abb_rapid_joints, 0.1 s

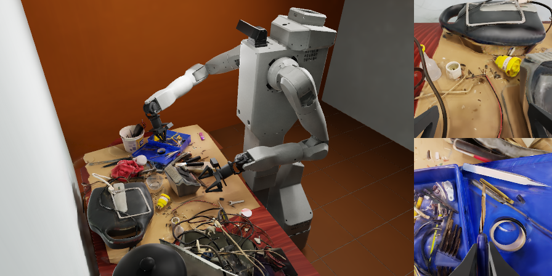R joints -42 -50 58 88 7 10 84, 534 -233 92, -23 31 -92, 79 61 1, 12. L joints -30 3 3 -125 4 26 0, 451 251 137, 93 2 -35, 2 -100 1, 89. Camera 802 1265 1134, -28 -78 -56, -94 34 0
T_ROB_R: MoveAbsJ [-41.8,-50.4,58.0,87.6,7.4,10.1,83.6], vmax, fine, tool0;
T_ROB_R: g_MoveTo 11.7;
T_ROB_L: MoveAbsJ [-30.0,2.7,3.1,-125.0,4.3,25.7,-0.2], vmax, fine, tool0;
T_ROB_L: g_MoveTo 89.3;

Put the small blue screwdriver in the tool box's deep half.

T_ROB_R: MoveAbsJ [-41.1,-55.0,60.5,87.9,6.3,15.7,81.2], vmax, fine, tool0;
T_ROB_R: g_MoveTo 0.0;
